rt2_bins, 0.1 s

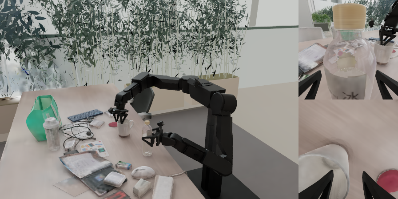R 636 -251 98, 16 10 -98, 49 -87 -1, 48. L 554 71 132, 77 -64 1, -64 -77 -1, 94. Base. Camera 1060 1421 887, -34 -88 -34, -93 36 0

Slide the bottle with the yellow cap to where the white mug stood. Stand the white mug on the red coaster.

0 128 128 128 128 128 128 140 128 128 128 128 128 128 21 128 128 128
